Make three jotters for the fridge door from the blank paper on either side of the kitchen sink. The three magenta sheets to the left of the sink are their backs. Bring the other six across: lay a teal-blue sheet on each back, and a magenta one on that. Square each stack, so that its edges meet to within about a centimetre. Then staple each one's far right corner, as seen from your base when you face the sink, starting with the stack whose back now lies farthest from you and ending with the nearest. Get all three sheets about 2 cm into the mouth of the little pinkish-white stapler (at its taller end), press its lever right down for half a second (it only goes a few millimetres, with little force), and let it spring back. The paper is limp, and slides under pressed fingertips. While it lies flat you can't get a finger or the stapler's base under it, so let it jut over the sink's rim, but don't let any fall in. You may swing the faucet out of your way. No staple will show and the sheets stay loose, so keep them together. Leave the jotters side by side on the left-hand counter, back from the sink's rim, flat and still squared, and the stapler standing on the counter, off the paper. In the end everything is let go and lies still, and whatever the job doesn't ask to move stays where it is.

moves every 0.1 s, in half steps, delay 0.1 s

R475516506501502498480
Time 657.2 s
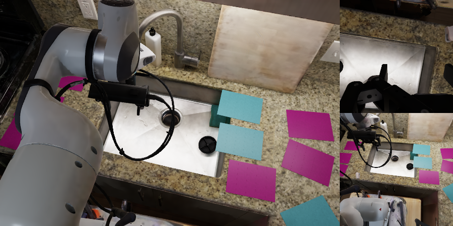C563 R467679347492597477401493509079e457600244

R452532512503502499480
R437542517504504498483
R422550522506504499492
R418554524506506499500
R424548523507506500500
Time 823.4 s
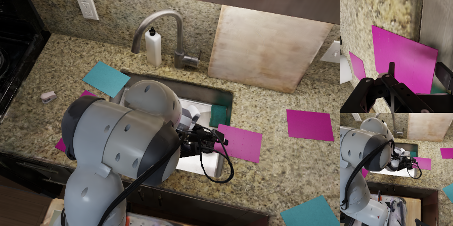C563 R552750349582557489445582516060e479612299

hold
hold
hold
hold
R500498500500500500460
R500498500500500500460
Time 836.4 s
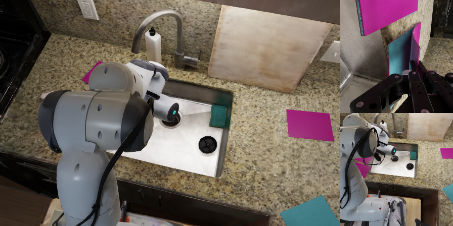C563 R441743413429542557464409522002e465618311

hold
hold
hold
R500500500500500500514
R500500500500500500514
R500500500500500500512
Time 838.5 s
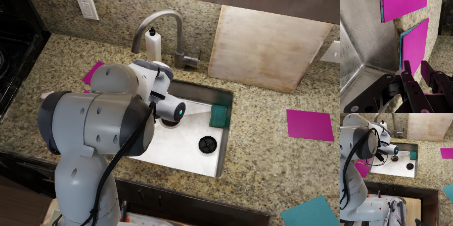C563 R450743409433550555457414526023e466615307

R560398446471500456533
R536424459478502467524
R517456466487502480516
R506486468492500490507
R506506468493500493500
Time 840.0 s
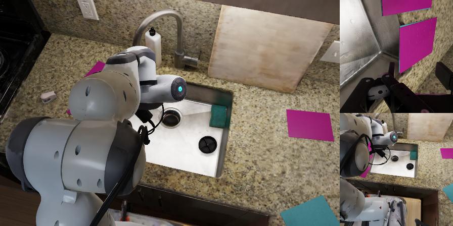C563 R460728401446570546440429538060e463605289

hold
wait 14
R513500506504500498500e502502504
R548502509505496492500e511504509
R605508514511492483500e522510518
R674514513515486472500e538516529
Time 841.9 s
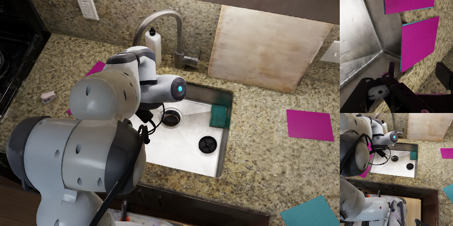C563 R462729402447571546438431537060e464605290

R746524504518482460500e556524538
R805532482518476452500e574532544
R728526481512480465500e559526535
R751532455510474461500e570532535
R782538421504466453500e582538531
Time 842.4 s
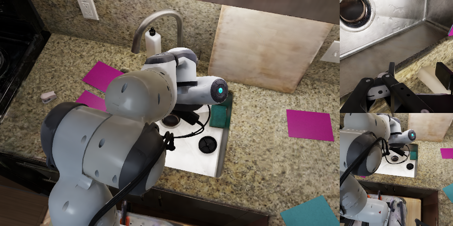C563 R506733400463579549419447526060e474608295

R718528432502470463500e565530525
R763532387497468460500e583538519
R793538335491462454500e597544512
R725530365491468466500e578536507
R748534314484464466500e592544497
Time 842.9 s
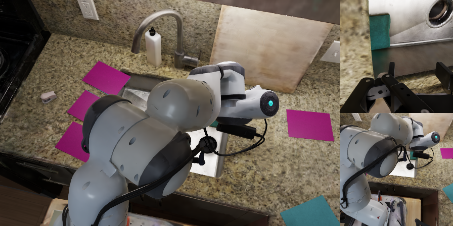C563 R556738380481589542404474511060e487614297

R658524370488472478500e565532498
R689528314481464474500e577540490
R709530256472458473500e589546478
R662522300477466481500e574540480
R663522258472466485500e581544469
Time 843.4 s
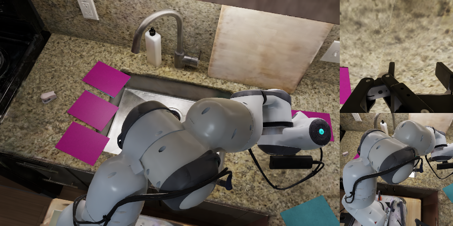C563 R595743345495596528400496495060e500620295

R647520238467464489500e580546463
R602514304475470494500e559536474
R594512292475472498500e561538467
R577510300474472500500e555536466
R564506309476472501500e549534467
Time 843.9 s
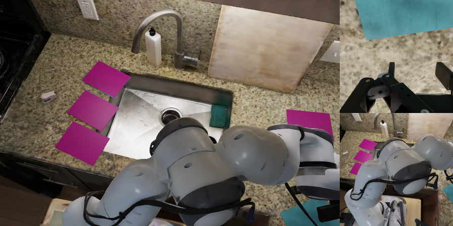C563 R620746302501599510402503479060e513626289

R542504351481480504500e539526472
R521502411490486505500e525518483
R504502460496490507500
R496500488498492506500
R493500493498494506500
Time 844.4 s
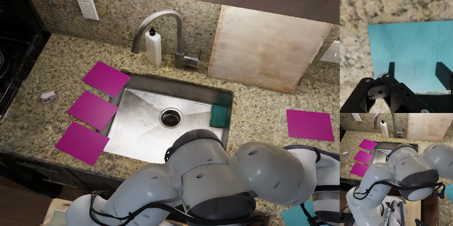C563 R628746281503600500405503470060e518629285

R491500492500496507500
R490500489500496507500
R491498487498498506500
R496498488
R498498492
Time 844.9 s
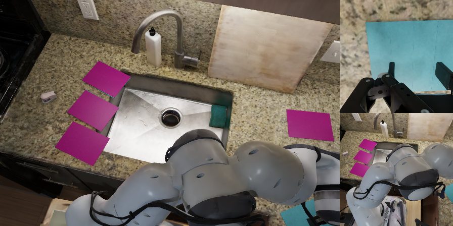C563 R627746281501600500405501468060e518630285

hold
hold
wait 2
R502518501500498500500
R503538502500494500500
R505546503
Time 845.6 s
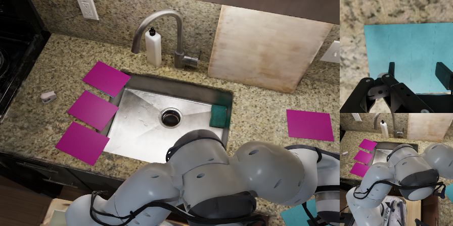C563 R627747280499600499405499467060e519630285

R506548506
R509544508
R511540509505500496500
R510530511506500494500
R506530509505502496500
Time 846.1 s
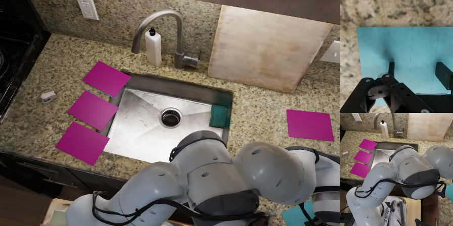C563 R627752279498600497406497465060e521633286

R483528527507508497500
R459528545507514497500
R437528562507520497500
R415526574506524499500
R399526578504526500500
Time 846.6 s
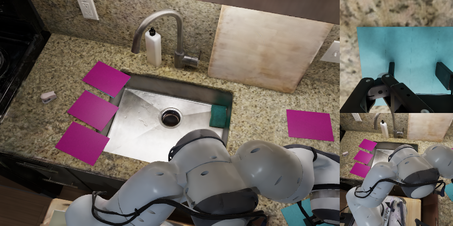C563 R626753283500600498405499468060e519632287

R389522574504526500500
R386518565504528500500
R384518559504528500500
R386518556504528500500
R386516556504528500500
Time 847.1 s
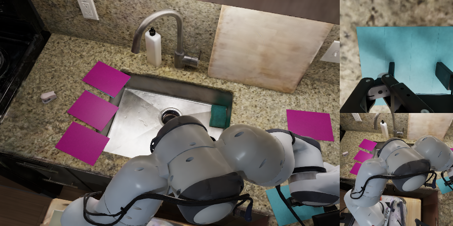C563 R613753296500600498402500480060e511626292

R388516557504528500500
R389516555503530499500
R389516555503530499500
R390514554503528499500
R390514554503528499500
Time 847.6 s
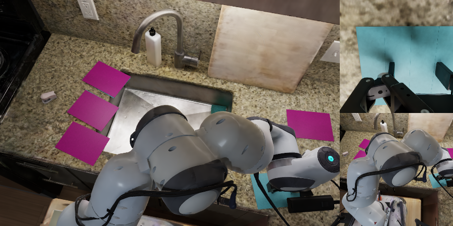C563 R600753307500600499400500493060e502621295

R390514551503528499500
R391512549503528499500
R392510548502528501500
R393512546502526501500
R396516545503526499500
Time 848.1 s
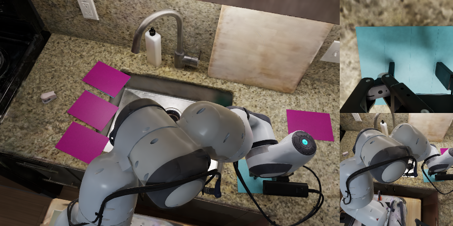C563 R586753319500600499400500506060e494616296

R397512544501526498500
R395512542500526500500
R416512525500520500500
R421512521500520500500
R427510515500518500500
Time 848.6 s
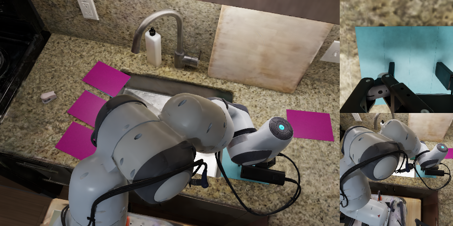C563 R573753329500600500402500518060e487614297

R429508514500518500500
R439508506498514499500
R443508504498512499500
R448506500498512499500
R451506500500512500500
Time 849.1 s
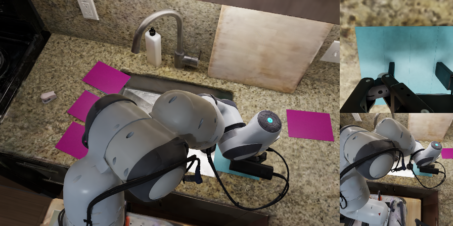C563 R567753334499600500403500525060e484612297

R452506501501510498500
R455506500501510498500
R455506500501510498500
R455506500500510500500
R459508498500508500500
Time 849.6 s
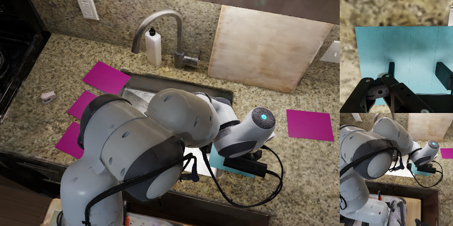C563 R563753336499600500404499528060e482612297

R464508494500508500500
R469508490501506498500
R470508488
R470508488
R500500500500500500500
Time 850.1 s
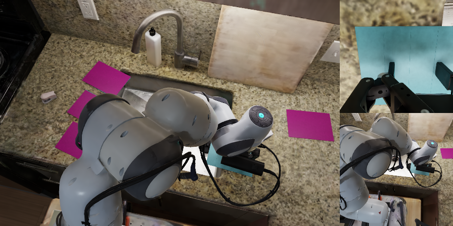C563 R562753338500600500404500530060e482612297

hold
hold
hold
R497502498
R497500498
